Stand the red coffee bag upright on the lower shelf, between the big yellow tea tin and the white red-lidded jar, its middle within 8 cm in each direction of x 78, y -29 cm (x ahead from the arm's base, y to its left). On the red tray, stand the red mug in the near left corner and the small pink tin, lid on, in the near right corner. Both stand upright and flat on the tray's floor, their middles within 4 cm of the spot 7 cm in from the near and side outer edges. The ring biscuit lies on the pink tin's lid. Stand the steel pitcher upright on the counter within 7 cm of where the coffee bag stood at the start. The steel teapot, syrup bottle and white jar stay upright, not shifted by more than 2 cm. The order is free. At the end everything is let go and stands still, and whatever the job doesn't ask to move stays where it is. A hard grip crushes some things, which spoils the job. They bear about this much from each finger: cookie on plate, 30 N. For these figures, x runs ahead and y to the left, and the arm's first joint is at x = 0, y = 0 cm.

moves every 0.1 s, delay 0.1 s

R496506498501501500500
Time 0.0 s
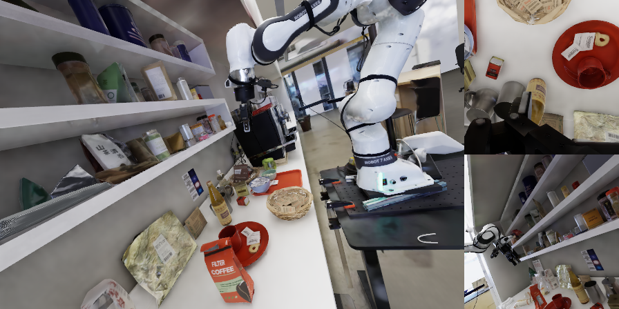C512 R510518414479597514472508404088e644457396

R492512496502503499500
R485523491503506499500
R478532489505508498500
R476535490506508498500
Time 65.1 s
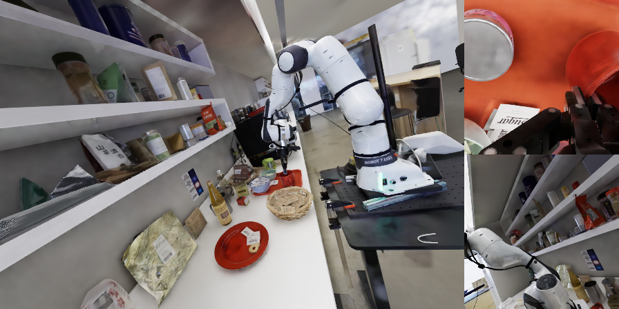C512 R550616502477596487486483402007e590465439

R501513510
R500511510
R500510509
R501509508501499499529
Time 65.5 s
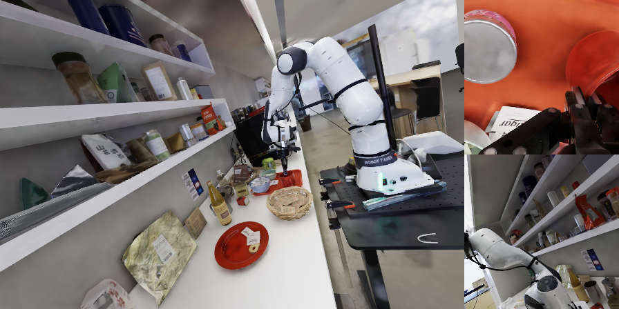C512 R550617503477596488487484402007e589466441

R501507505501499499529
R500504503500500499529
R500502500500500500520
R501502498500500500511
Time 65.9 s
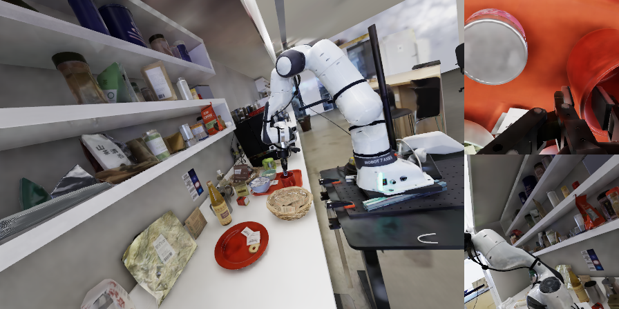C512 R550619505477597489487485402029e588467442

R502501498
R502501498
R502500498
R501500498
R501500498
R501500498
R501500498
R501500498
R501500499
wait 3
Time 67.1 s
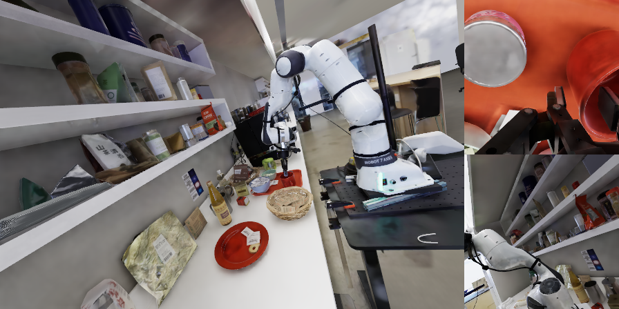C512 R550620505477597488487485402036e588467442

R501494500
R502489500
R502477501500499500500
R502465502499498500500
R497459500498494502500
R491456496496490503500
R482463493494485504500
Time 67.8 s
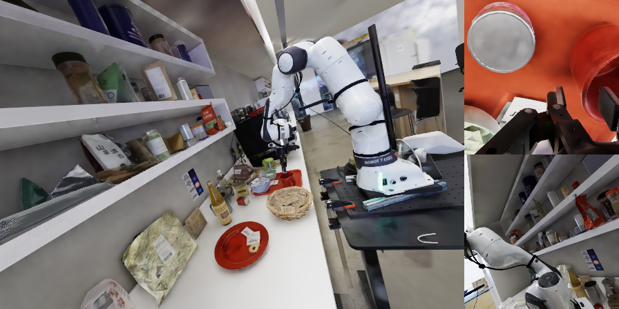C512 R550613507477597488491486401036e591465440

R475470494493480505500
R470477496493477505500
R468482499494475505500
R465486500494474505500
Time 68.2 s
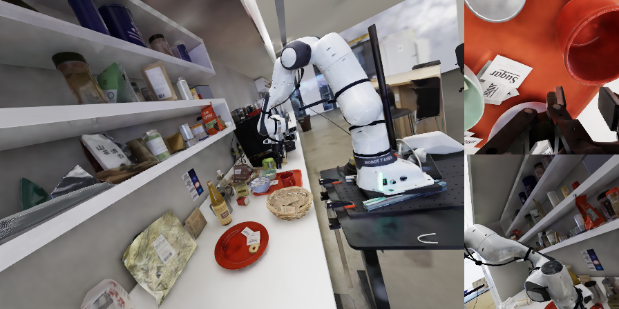C512 R542604504473594479511481402036e594463438

R463490501494474504500
R460494501495475504500
R457496501497476504500
R469499502498482502500
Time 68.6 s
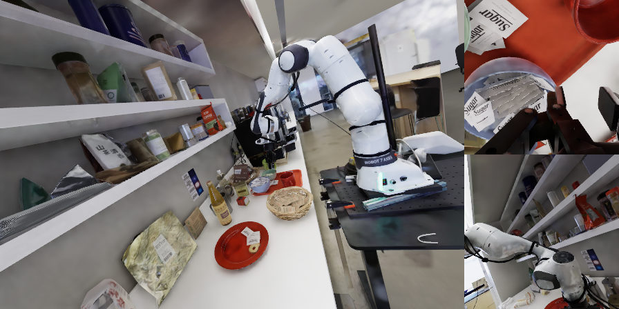C512 R529600502472591469536480409036e591465440

R468501501499485503500
R466501499500487504500
R465500498500488505500
R460501496500491506500
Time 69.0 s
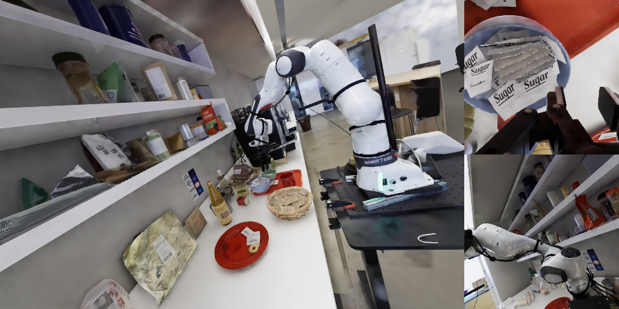C512 R519599501472590466550484415036e587468443

R456502495501493508500
R454503496502494508500
R453506496503496509500
R451507495503497509500
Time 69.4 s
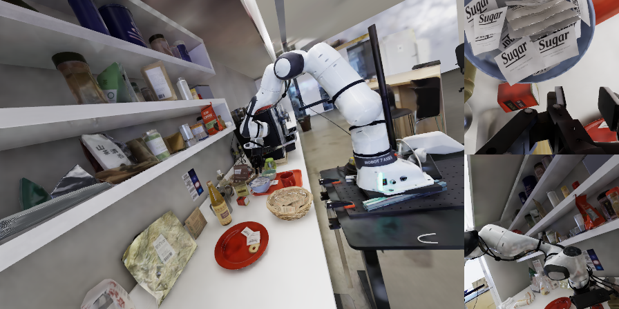C512 R506599498467588466557490419036e584470443

R451508494503498510500
R450508494502498510500
R450508493501498510500
R449508493500498509500
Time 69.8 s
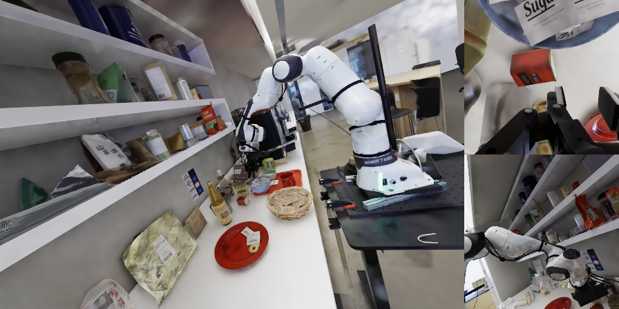C512 R492600495458585468560499420036e580473444

R449507493499497509500
R448506493497495509500
R448506494496494509500
R447505494493492508500
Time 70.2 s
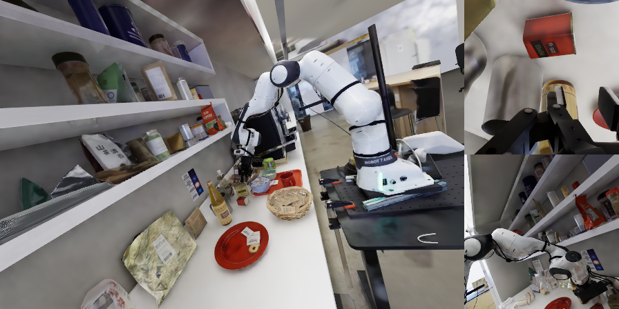C512 R478601491452581466562504422036e576477446

R448504493491490508500
R451503494490489507500
R463503498492491505500
R469503499493491504500
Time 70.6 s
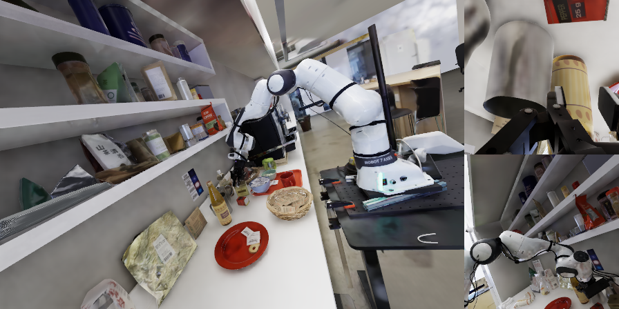C512 R464601487449575457568504426036e571484450

R474503498493491503500
R477502497493490502500
R480503497494491501500
R484504498495492500500
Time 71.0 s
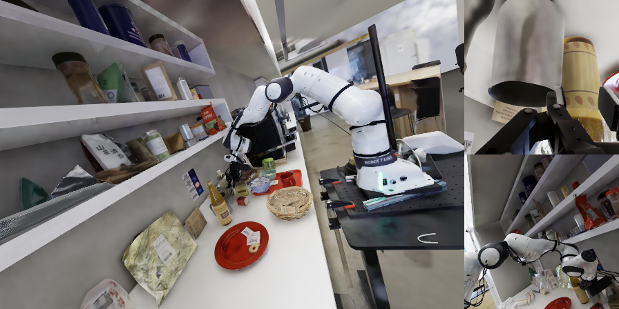C512 R457600486448569450572503431036e568491454

R487505499496493499500
R490505499496493499500
R491504499496494498500
R492504498496494498500
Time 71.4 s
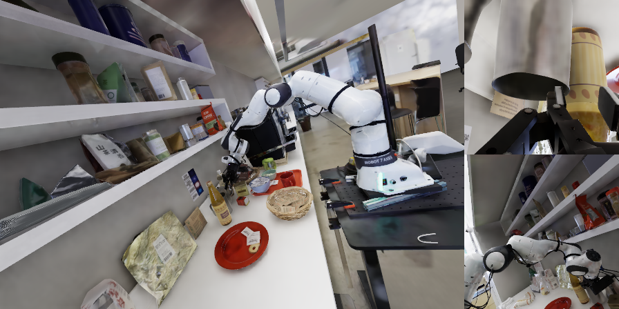C512 R452600485449566445575504434036e566496456

R493504498496495497500
R496505499497496497500
R498505500497497496500
R501505500498497496500
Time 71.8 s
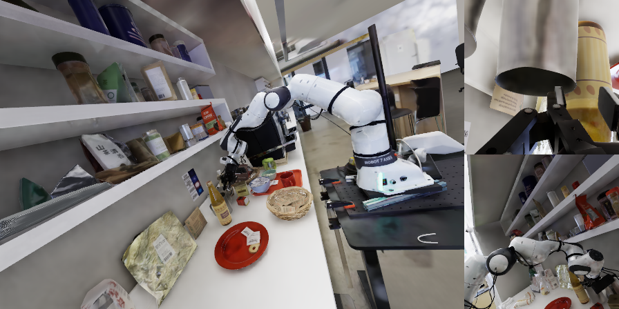C512 R450600485450565442577503437036e564500457

R502504500498497496500
R503504499498498496500
R504504499498498496500
R503504499499498497500
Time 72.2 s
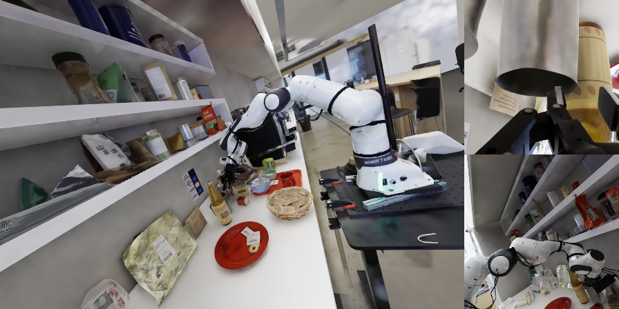C512 R449600485451565441578502438036e564501457

R501503500
hold
hold
hold
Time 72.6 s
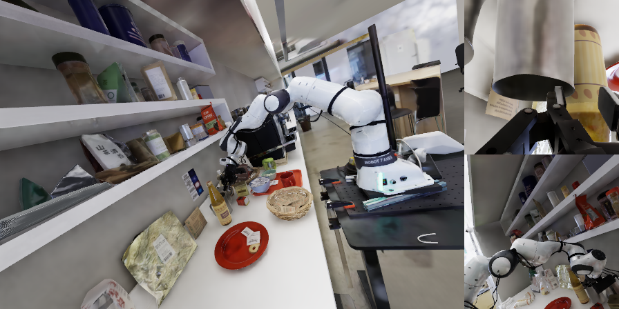C512 R450601485454565440579500439036e564503458

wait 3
R499501497
R498502494501499499500
R494506489501498498500
R490510484502496498500
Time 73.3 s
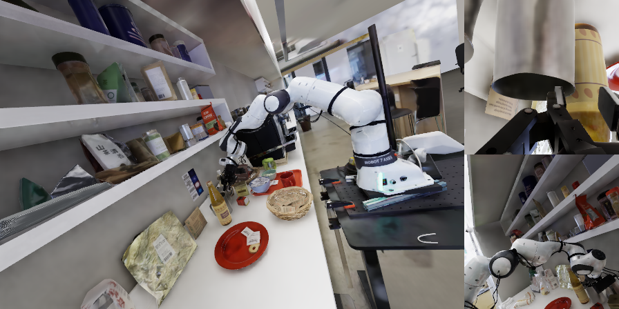C512 R449601484454565440579500439036e563503458

R487514482503496498500
R486515483503496498500
R487515487503497498500
R489512493503499499500
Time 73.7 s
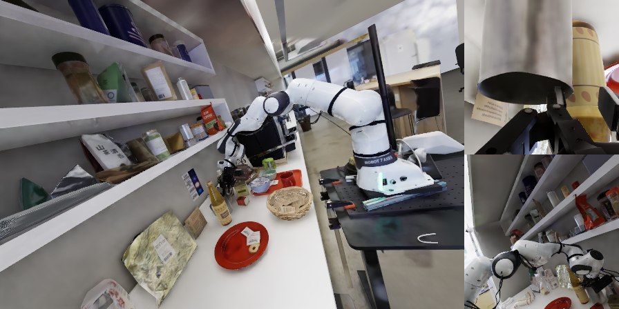C512 R447604479458567439582499443036e561505457

R491511496
R492511498
R493511499
R492512498
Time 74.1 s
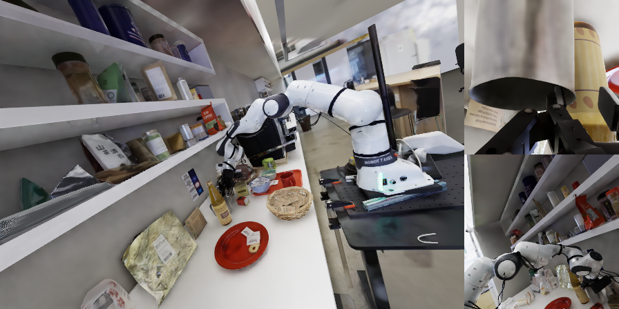C512 R445606476460567438583498444036e559507456

R492511498
R492511498
R493508499
R494506501
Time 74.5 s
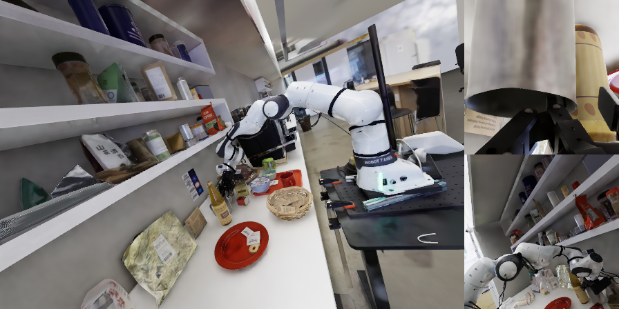C512 R445608475460567438583498444036e559508456

R494504502
R494504502
R495504502
R495504501
R496504501502500500463
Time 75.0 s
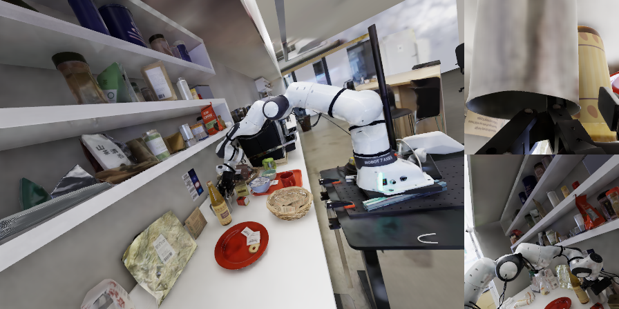C512 R444609475459568439583499444036e558509456

R497503500501500500463
R499502501501500500466
R500501502501500500475
R501500502500500499485
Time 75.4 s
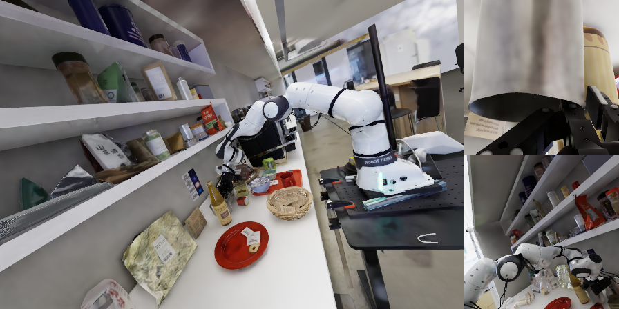C512 R443610475459568440583500444011e558509455

R502500501500500499492
R502500500500500500492
R502500500500499500492
R502500500
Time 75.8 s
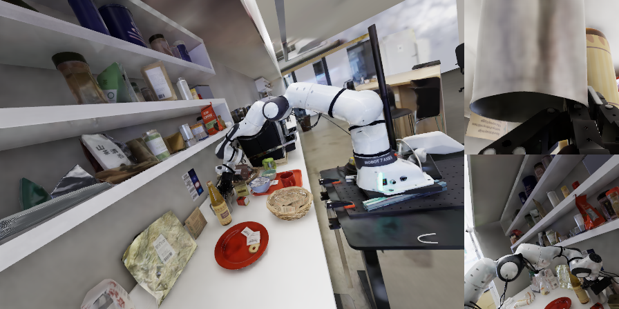C512 R443610476459569440582500443008e558509455

R502500500
R502500500
R502500499
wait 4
R501496499
R502493499500501500492
R506481500500504500492
R511470501500507500492
R520455500500513500492
R527442499499518500492
R538436494499521500492
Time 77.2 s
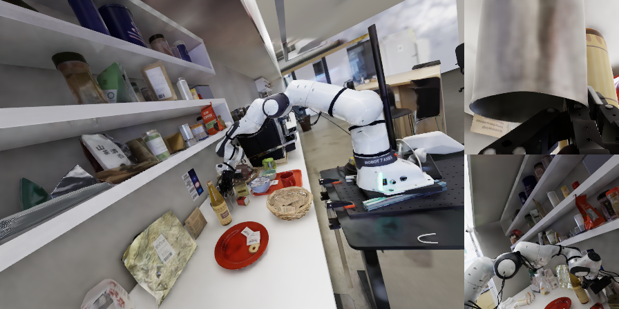C512 R445606477457569443580500440008e560504454

R547436488499521500492
R554446481499519500492
R559457475499516499492
R550470476499512499492
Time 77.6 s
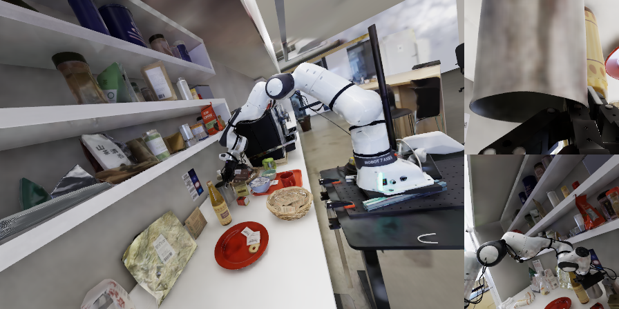C512 R453592478447569450568500427008e569486449

R550483473500507500492
R548492472501503501492
R544497474
R542501471501499502492
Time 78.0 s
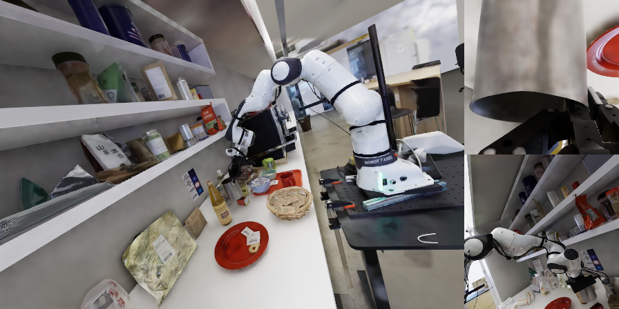C512 R466589472446569452565498424008e577475444

R539503468501498502492
R537504465501496502492
R531501459501498502492
R525497454502499502492
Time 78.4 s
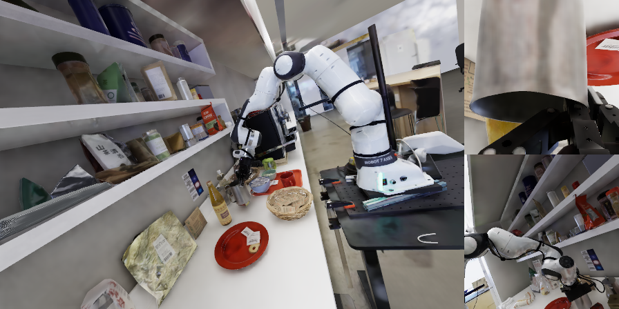C512 R477594463449569449569497427008e580471441

R520493453502500503492
R514486451503502502492
R509481451503505502492
R505477450503506501492
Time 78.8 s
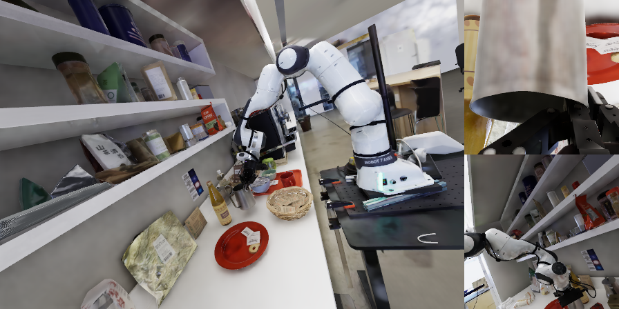C512 R481596450449568447570497428008e582468438

R505478462503505501492
R503477463503505501492
R501476464503507501492
R498475459503508501492
